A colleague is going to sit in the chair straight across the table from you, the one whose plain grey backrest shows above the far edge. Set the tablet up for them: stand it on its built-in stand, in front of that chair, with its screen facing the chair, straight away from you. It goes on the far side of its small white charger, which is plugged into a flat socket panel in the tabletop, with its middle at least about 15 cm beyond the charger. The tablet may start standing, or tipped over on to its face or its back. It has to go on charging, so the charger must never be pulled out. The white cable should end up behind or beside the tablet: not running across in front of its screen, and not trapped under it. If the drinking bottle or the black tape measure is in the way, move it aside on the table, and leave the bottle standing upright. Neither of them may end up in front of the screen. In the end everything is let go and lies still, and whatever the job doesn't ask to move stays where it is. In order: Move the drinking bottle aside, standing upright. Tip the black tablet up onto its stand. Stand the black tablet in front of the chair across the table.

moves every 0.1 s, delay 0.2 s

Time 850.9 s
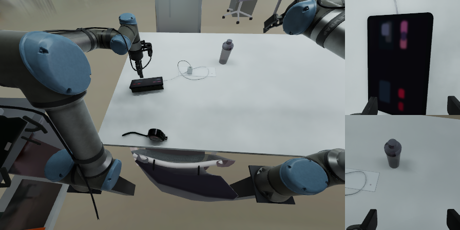C557 R619591427500582557600496506088 L450655431501600501518500402088

hold
hold
hold
hold
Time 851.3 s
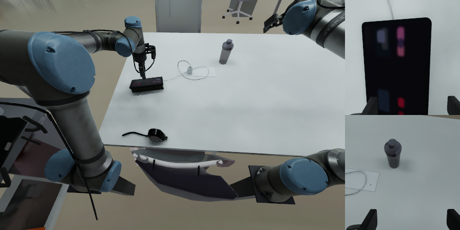C557 R619591427500582557600496506088 L453659431500600500513500401088

L500506500500501500460
L500512500500501500460
L499517500500501500460
L499517500500500500460
L498516500500500500460
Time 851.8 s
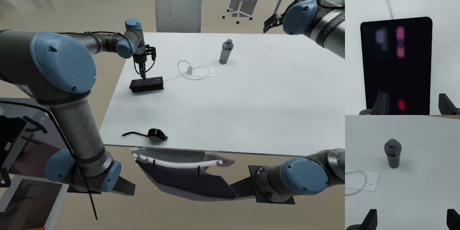C557 R619591427500582557600496506088 L454661431500600500512500401062

L498513500500500500460
L498512500500500500468
L499513500500500500483
L499513499500500500493
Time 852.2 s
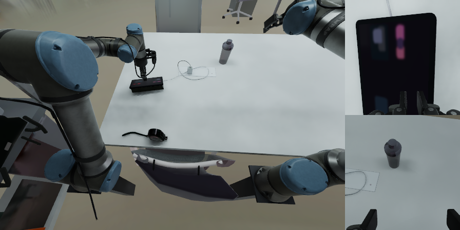C557 R619591427500582557600496506088 L453666431500600500512500401017

L499511498
L500507496
L500506495
L501504493
